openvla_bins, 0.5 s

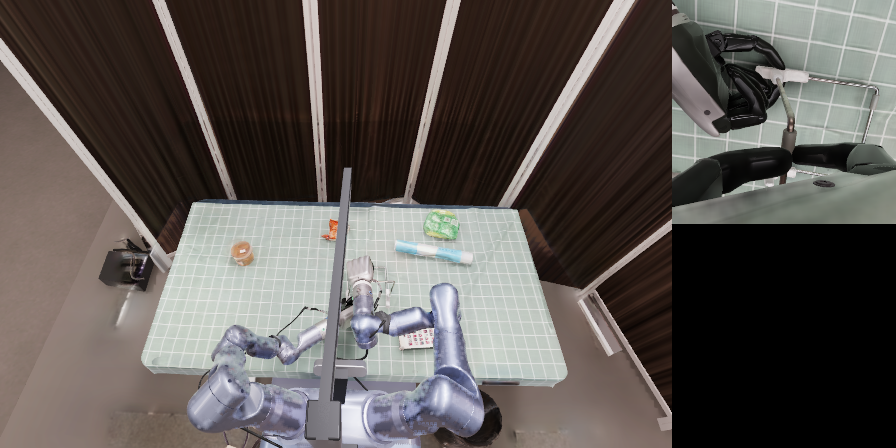R 75 192 1230, 1 54 84, -11 -83 54, 0, tips 7 105 92, -6 116 133, -12 84 79, -28 86 69, -45 90 61. L 43 268 1339, -12 -37 92, 99 -5 11, 12, tips -7 99 108, 11 115 139, 15 85 84, 32 86 77, 52 89 73. Camera 1269, -2 -57 -82

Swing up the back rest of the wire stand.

126 118 136 128 128 128 0 128 128 128 128 128 128 128 128 128 128 128 128 128 128 128 128 127 127 128 129 128 0 128 128 128 128 128 128 128 128 128 128 128 128 128 128 128
